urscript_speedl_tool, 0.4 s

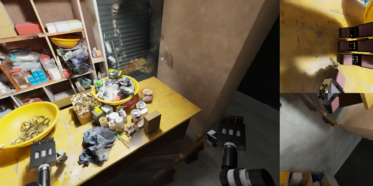R 458 671 418, -21 62 76, 97 6 21, 117, tips -37 85 167, 69 210 227, 67 239 202, 64 257 170. L -521 807 391, 31 60 74, 95 -13 -29, 28, tips -21 -100 154, -27 -123 142, -39 -146 121, -38 -165 95. Base. Camera 815, 0 62 78, 100 0 0

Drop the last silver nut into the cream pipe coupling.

speedl(in_tool([0.000, 0.000, 0.000, 0.00, 0.00, 0.00]), a=5) # right
rq_move(0) # right
set_thumb([0.000, 0.000, 0.000]) # right
set_index([0.000, 0.000, 0.000]) # right
set_middle([0.000, 0.000, 0.000]) # right
set_ring([0.000, 0.000, 0.000]) # right
speedl(in_tool([-0.008, -0.001, 0.005, 0.00, 0.00, 0.00]), a=5) # left
rq_move(197) # left
set_thumb([0.000, 0.000, 0.000]) # left
set_index([0.010, 0.002, -0.003]) # left
set_middle([0.009, 0.003, -0.003]) # left
set_ring([0.000, 0.000, 0.000]) # left
set_base([0.000, 0.000, 0.003])
